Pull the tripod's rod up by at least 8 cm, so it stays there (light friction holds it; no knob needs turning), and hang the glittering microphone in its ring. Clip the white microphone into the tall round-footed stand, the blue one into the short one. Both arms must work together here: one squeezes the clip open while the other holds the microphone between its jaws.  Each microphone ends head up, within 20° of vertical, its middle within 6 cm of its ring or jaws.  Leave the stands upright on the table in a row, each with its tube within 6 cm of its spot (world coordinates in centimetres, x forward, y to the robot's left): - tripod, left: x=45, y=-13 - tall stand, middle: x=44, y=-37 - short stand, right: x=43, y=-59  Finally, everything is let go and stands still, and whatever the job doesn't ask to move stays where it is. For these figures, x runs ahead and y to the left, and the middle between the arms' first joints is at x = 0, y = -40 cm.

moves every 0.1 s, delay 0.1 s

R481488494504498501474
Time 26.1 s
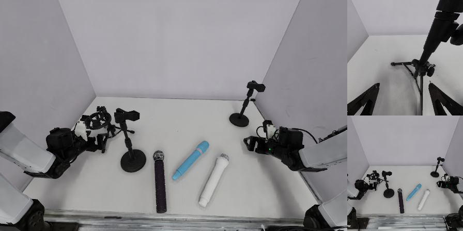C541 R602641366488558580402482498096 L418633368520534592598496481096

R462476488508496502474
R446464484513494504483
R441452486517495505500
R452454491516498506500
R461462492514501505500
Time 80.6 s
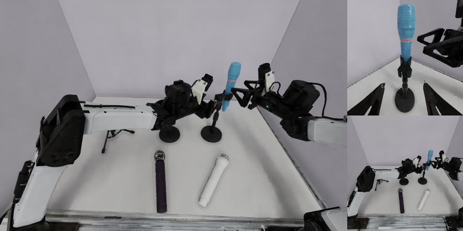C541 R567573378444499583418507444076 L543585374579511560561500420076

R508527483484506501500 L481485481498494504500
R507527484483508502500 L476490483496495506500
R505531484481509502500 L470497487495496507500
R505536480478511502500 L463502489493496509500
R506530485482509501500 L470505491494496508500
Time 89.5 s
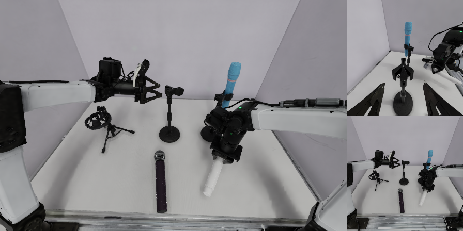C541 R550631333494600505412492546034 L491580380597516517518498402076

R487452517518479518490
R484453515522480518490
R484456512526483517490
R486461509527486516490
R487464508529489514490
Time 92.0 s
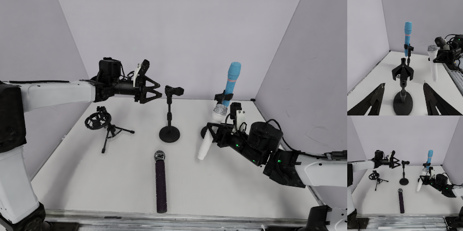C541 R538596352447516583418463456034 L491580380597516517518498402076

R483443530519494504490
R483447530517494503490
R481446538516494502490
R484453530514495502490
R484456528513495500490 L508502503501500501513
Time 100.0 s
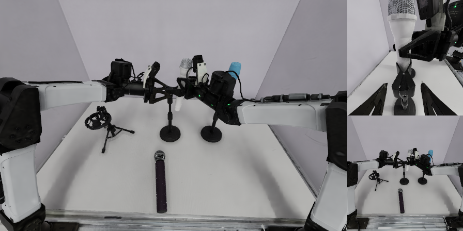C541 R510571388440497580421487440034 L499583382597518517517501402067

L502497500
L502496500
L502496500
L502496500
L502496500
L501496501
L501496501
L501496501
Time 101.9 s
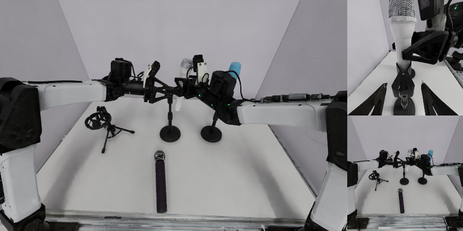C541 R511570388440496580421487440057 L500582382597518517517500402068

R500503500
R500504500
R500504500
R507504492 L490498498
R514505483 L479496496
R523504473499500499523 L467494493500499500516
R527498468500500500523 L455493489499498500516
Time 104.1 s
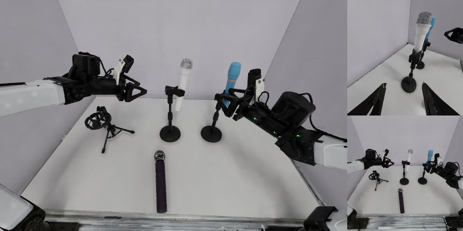C541 R546568358440493580421490439073 L473576377580530552555497417071

R500515506494500499500 L462524491481474510500
R501515506494500499500 L461525491480474511500
R501514506495500499500 L461525490479475511500
R501513506495500500500 L461520491480475511500
R500511506496500500500 L461511491482475510500
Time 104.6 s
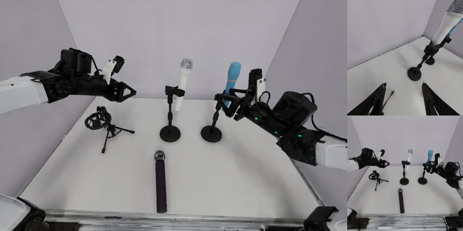C541 R547569358439494579421489439073 L460578376558547566577492437071

R499509504 L460508491483475509500
R500505502 L460510490482475509500
L459515490482474509500
L458519491482474509500
L458527493481474509500
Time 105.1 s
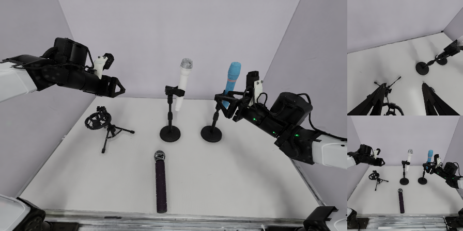C541 R547572360439497579421487439073 L448577374535561571592491463071

L459533495481473508500
R500498500 L460537497481474508500
R500498500 L462537498483476507500
R500498500 L466531498486479506500
R500498500 L475523497490484505500
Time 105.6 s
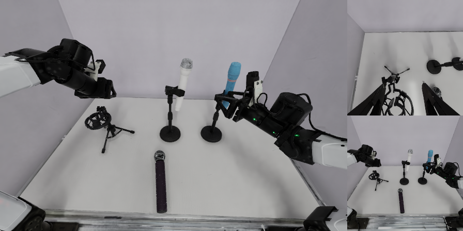C541 R547572360439497579421487439073 L437584374511574566599493490071

R500498499 L479519497491487504500
R500498500 L481517498492489504500
R500498500 L481518499492489504500
R500498500 L481519498492490504500
L482518497492490504500
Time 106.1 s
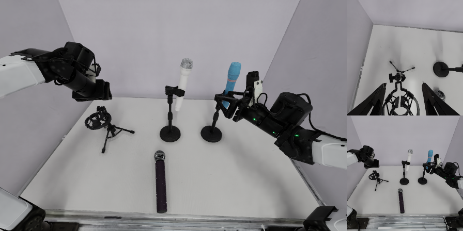C541 R547572360439497579421487439073 L432587374502578562600495503071

R500498500 L483517497493491504500
L483516498493491504500
R500498500 L485515498494492504500
L488514498494494504500
R500498500 L490512497495496503500
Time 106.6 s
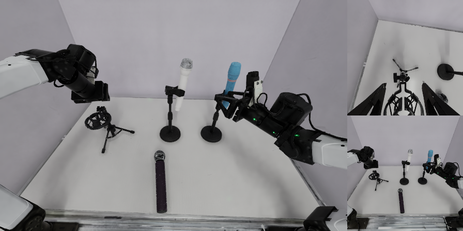C541 R547572360439497579421487439073 L429589374496580559599497511071

L491510497495497503500
L492510497495497503500
L492510497495497503500
L493510497496498503500
L495507497497499502500
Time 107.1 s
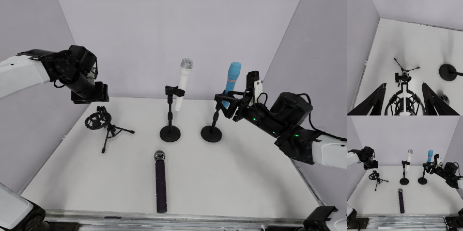C541 R547572360439497579422487439073 L428591374494582557599498513071

L497504498
L498503499
L499502499
L500502499
L501502499
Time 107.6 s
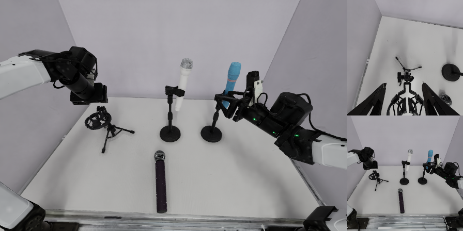C541 R547572360439497579422487439073 L427591374492583556599500515071

L501502499
L500502499
L500502499
L501502499
L501502499
L501502499
L500502499
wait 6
L501507504501500500491
L501513506501499500491
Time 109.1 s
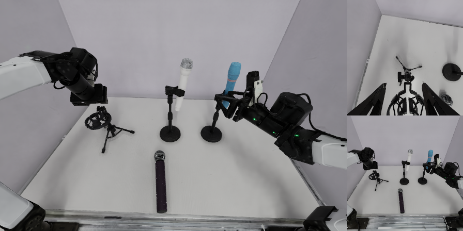C541 R547572360439497579422487439073 L427592373492583555599500515069

L501517508501499499495
L501514510
L501511512
L501510512
L500510511
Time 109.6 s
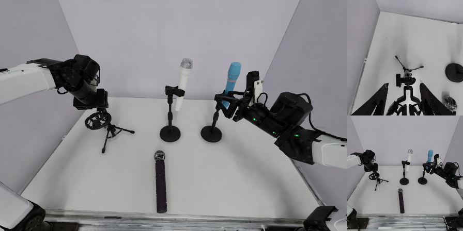C541 R547572360439497579422487439073 L427598374492583555599500515062

L501508509
L500508507
L501509506
L500510505
L500507505
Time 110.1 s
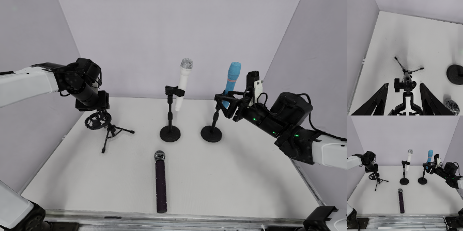C541 R547572360439497579422487439073 L427601375492583555599500515062

L501503506
L501501506
L500501505
L500501505
L500502504
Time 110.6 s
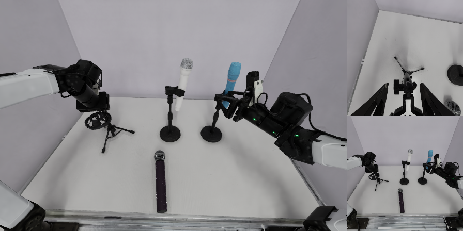C541 R547572360439497579422487439073 L427602375492583555599500515062

L500502504
L501501503
hold
hold
hold
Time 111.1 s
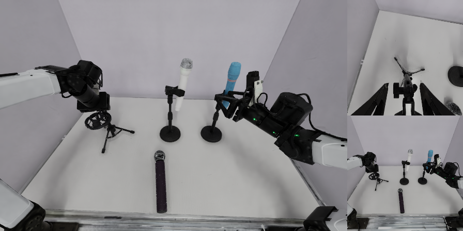C541 R547572360439497579422487439073 L427603376491583555599500516062

hold
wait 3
L500499500500500500460
L500499500500500500460
L500499500500500500460
L500499500500500500466
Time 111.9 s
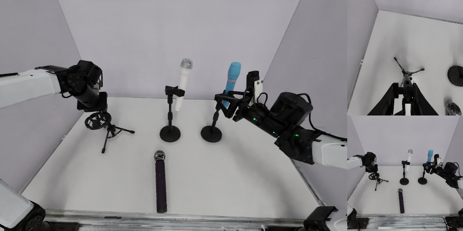C541 R547571360439497579422487439073 L427603376492583555599500515035

L500499500500500500466
L500498500500500500466
L500482499
L500465498501500500490
L499449496502500500490
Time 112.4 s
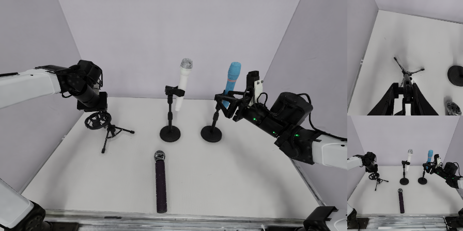C541 R547571360439497579422487439073 L427602376492583555599500515035

L499439495504500499490
L498438492504500499490
L497441489
L497443488502500500490
L497445487
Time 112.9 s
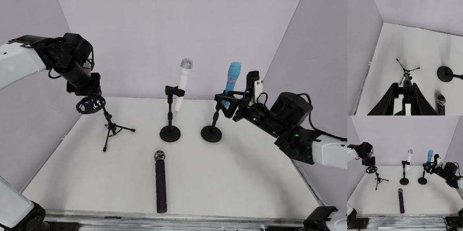C541 R547571360439497579422487439073 L427580376493581558599498515035

L503453491501506501490
L508460494501512501490
L516476499501519502490
L521486503501525502490
L525493508501528502490
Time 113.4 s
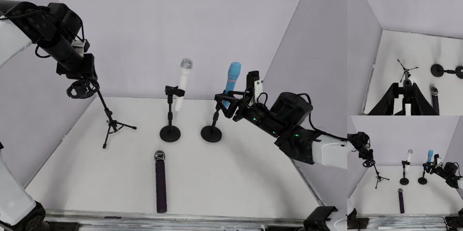C541 R547571360439497579422487439073 L429566375499581559600498506035

L528493512502530501490
L524495516502525501490
L520496515503519500490
L513496510503513500490
L508496507503508500490
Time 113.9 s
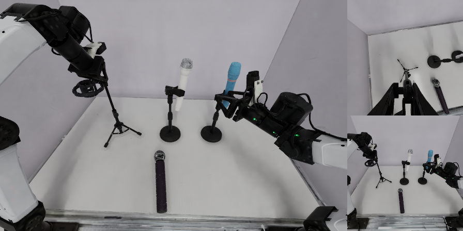C541 R547571360439497579422487439073 L437570380512583554598500479035

L506494506503505499490
L505493507504504499490
L505495508503503499490
L504496507503502498490
L504499507503502498490
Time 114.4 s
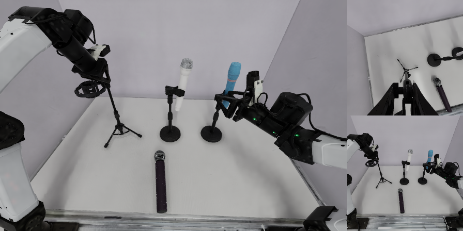C541 R547571360439497579422487439073 L438571381514584552597500474035

L504501505503502499490
L504502505502502499490
L503501504502502499490
L503498502502502499490
L503498502502502499490
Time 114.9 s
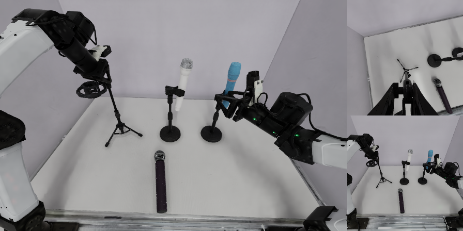C541 R547571360439497579422487439073 L438572382514584553597500474035

L503498502502502499490
L503498502502502499490
L502498502
L502498501
L501497500
L500496499
L500496499
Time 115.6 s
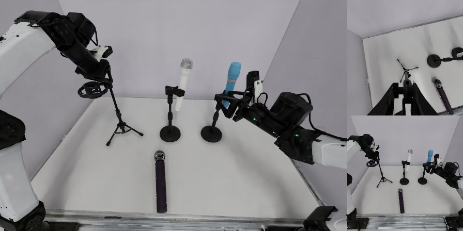C541 R547571360439497579422487439073 L439573383515583553596500472035

L499496498
L499496498
L499496499
L499496499
L499496499
L499496499
L499496499
L500497499
L500497499
L500497499
L500497499
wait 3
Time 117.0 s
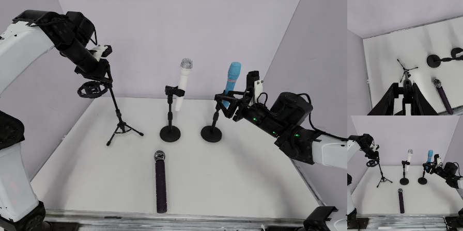C541 R547571360439497579422487439073 L439572383516583553596500472035

L500499500500499500524
L500499500500499500524
L500499500500499500523
hold
L500504500
L500506500
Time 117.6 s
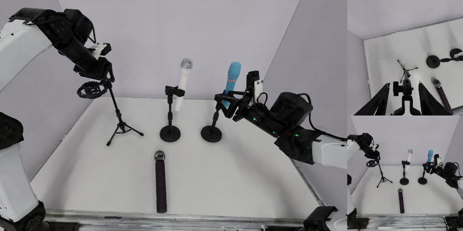C541 R547571360439497579422487439073 L439571383516582555596500472057

L500506500
L498487492506500499513
L496469483514501497513
L502456482520503501510
L510445487525505505500
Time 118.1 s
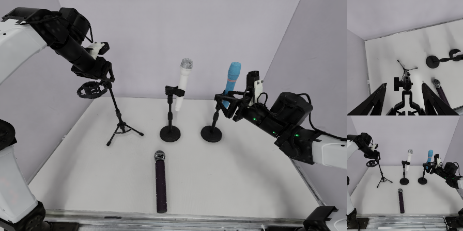C541 R547571360439497579422487439073 L438567380517579559596500472070

L520450501525506511500
L528467510521506517500
L532484507516505517500
L535494501513504516500
L533503496509503514500
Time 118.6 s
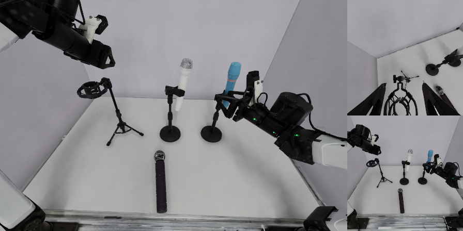C541 R547571360439497579422487439073 L447549375517561577593517466072

L528516490503501509500
L523524485499499505500
L521529480497498501500
L516522484498498499500
L516524484496497498500
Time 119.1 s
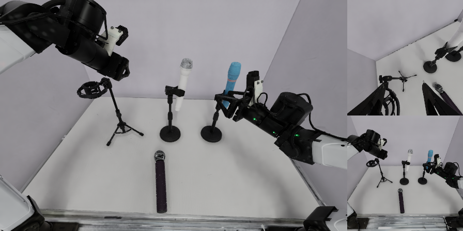C541 R547571360439497579422487439073 L459555368516562577589526461072

L516527485494495497500
L519536481492495497500
L516533484492496498500
L514536484491494498500
L512535484491492497500
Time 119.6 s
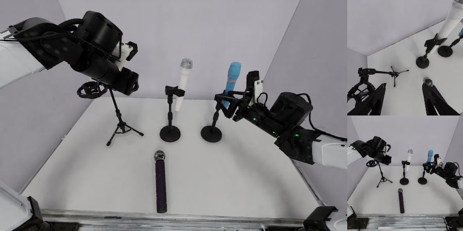C541 R547571360439497579422487439073 L466563360518567572590519461072

L515545480488492499500
L512540482490493500500
L510541484489492501500
L509547484487490502500
L511555481484490503500
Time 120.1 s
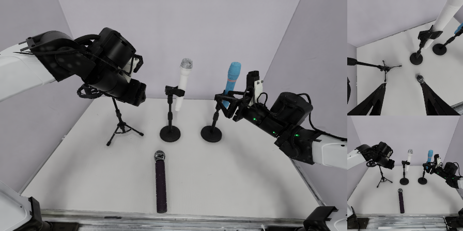C541 R547571360439497579422487439073 L472571354518572567593509465072

L509553484485492505500
L508557484484491505500
L509558482483490505500
L512562478481490504500
L509554481484493505500
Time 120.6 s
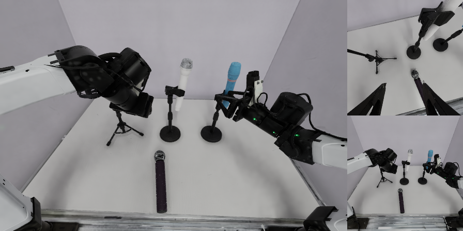C541 R547571360439497579422487439073 L477583349513580559597503474072

L507556480483492505500
L506556480482491505500
L508560477480490505500
L509566475478490506500
L507567473478489506500
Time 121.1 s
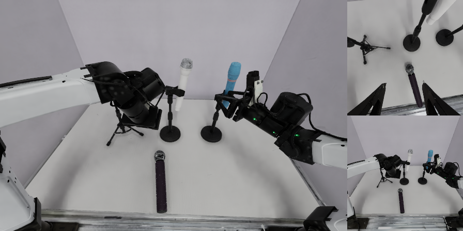C541 R547571360439497579422487439073 L482595345510587548598498483072

L506564473478489506500
L506563472478489506500
L506563472478489506500
L504560472479490506500
L501548475483492506500
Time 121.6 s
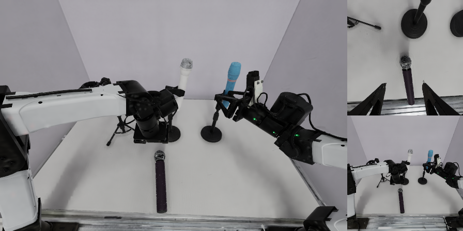C541 R547571360439497579422487439073 L488614339505596528600495497072

L499543477485493505500
L499538480487494505500
L499538481487495505500
L498538482488496506500
L497535482489497506500
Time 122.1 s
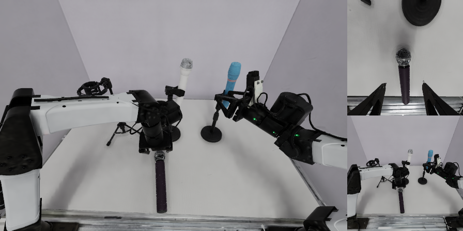C541 R547571360439497579422487439073 L491623335504599517600495506072

L496531483490497506500
L495530484491498506500
L494530484491498507500
L494530484491498507500
L493530484491499507500
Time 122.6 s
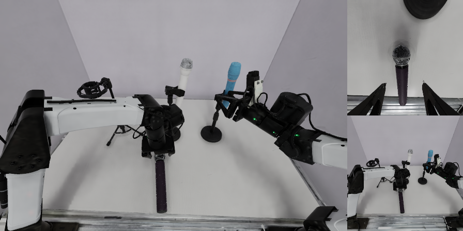C541 R547571360439497579422487439073 L493627333504599512599494510072

L493526486492499507500
L492523487493500507500
L491521487494500507500
L490520488494501507500
L490520488495501507500
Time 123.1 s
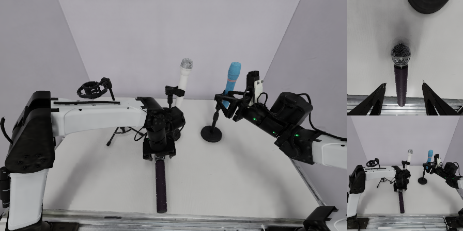C541 R547571360439497579422487439073 L493629332504599510599495512072

L490520488495501507500
L491518489495501506500
L493513492496500505500
L496505496498500502500
L497500499
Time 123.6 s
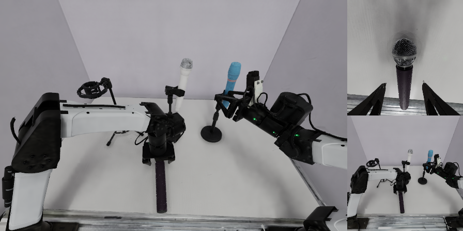C541 R547571360439497579422487439073 L492634330499600506599500511072

L497499499
L498498500
L499497500
L499497500
L499497500
L500497500
L499497500
L500497501
L500497501
L500497501
L500497501
L501497501
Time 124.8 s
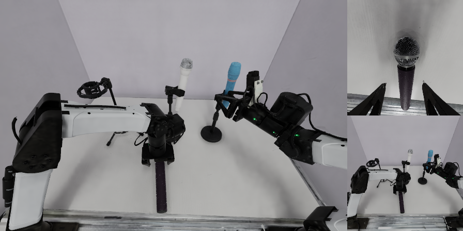C541 R547571360439497579422487439073 L491635329498600505599501511072

L501497501
L501497501
L501497501
L502506501
L504514501
L505522501
L506528502500500498500
L507530502
L506531502
L506528502
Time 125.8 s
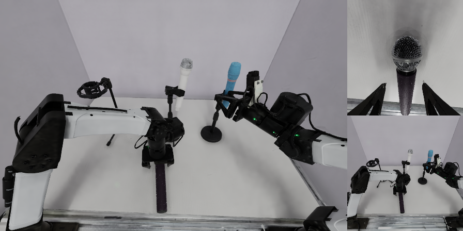C541 R547571360439497579422487439073 L491639329499600505599500511072

L504527502
L503525502
L502523501
L501521500498500502460
L501520499498500502460
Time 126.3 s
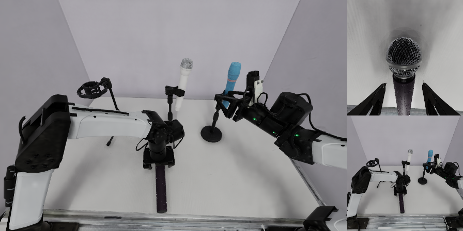C541 R547571360439497579422487439073 L492641330501600506599498511065

L500519499498500502460
L500518499498500502461
L500518500498500502461
L500518499498500502461
L500498499
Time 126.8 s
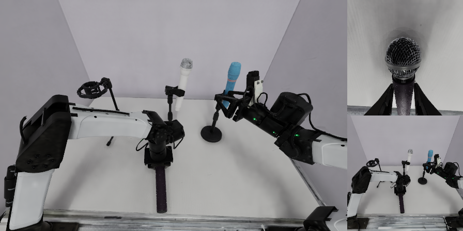C541 R547571360439497579422487439073 L492642330501600506599498511040

L500478498
L498458500502500500490
L495440503505500497490
L489430509513500493490
L484420515519500488490
L482418520525501486490
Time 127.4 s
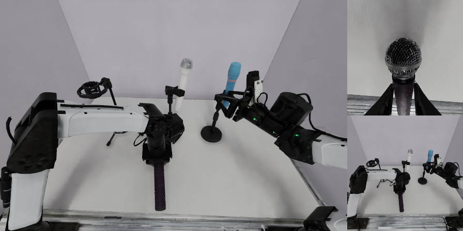C541 R547571360439497579422487439073 L491631330503600508599497511040

L477426522527501486490
L476435526528500488490
L477438530529500488490
L478431532530500488490
L478424533531501488490
